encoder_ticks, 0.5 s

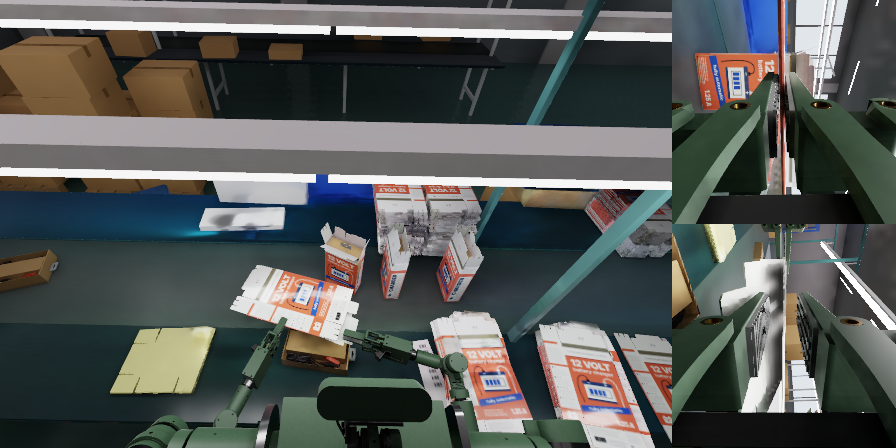R joints 98 -110 84 93 65 -70 17, 381 5 256, 28 96 0, 5 -2 100, 19. L joints -39 -113 115 -142 -39 26 -18, 423 236 256, 94 -35 -5, 5 -1 100, 4. Camera -75 57 1292, 69 0 -72, 1 -100 1
3164,791,3009,3110,2792,1249,2242,19,1608,758,3353,433,1599,2342,1846,4

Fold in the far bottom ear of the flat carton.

3186,755,2983,3064,2760,1288,2235,21,1608,758,3353,433,1600,2342,1846,0
